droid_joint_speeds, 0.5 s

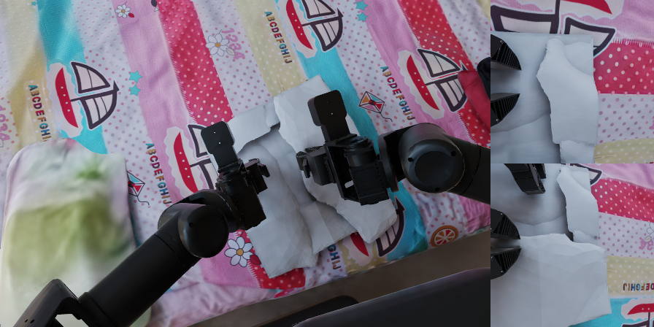R joints -17 -48 47 -116 -94 36 -57, 381 -157 104, 45 11 -89, 8 -99 -8, 10. L joints -35 21 -75 -87 96 13 57, 418 -38 36, 44 -20 -87, 0 -98 22, 27. Camera 160 54 929, 29 -10 -95, -34 -94 0

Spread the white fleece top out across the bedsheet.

[0.01, 0.00, -0.01, 0.00, -0.01, 0.00, 0.00, 1.00, 0.00, 0.00, 0.00, 0.00, 0.00, 0.00, 0.00, 0.70]
